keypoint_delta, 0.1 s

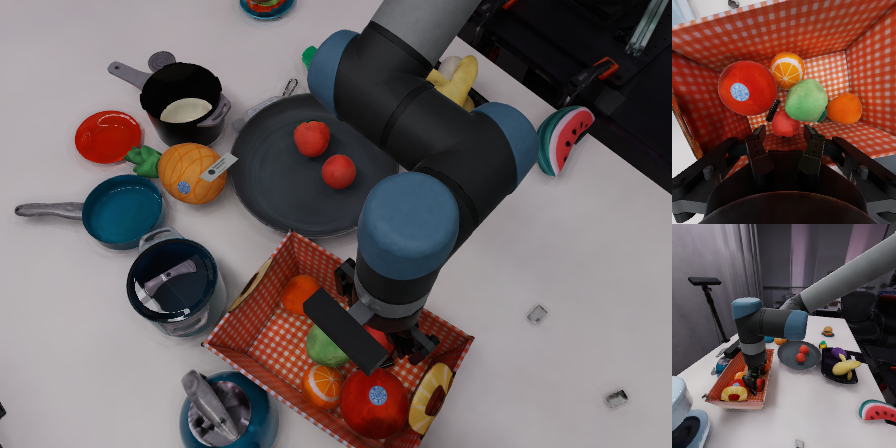R 50 684 198, -2 100 -1, -70 0 71, 60. Camera 753, 0 89 45, 100 0 0

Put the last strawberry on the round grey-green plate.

R500516501503500497497500504
